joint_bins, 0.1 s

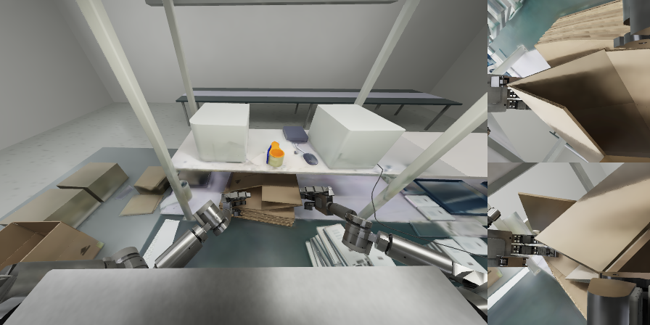R joints -93 55 -139 105 -28 -49 -19, 504 -310 235, 26 97 4, -32 5 95, 123, tips -60 -29 152, -105 -173 145, -78 -189 142, -6 -90 64. L joints -106 -107 -54 68 38 -58 40, 487 -15 210, 28 -95 11, 34 0 -94, 126, tips -62 47 147, -94 191 126, -69 211 123, -11 105 32. Torso joints 45. Base. Camera 56 1 860, 76 0 -65, -1 -100 0

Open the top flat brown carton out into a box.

125 130 129 131 122 128 130 255 128 128 128 128 128 128 128 128 128 128 128 128 128 128 128 128 128 128 128 253 128 128 128 128 128 128 128 128 128 128 128 128 128 128 128 128
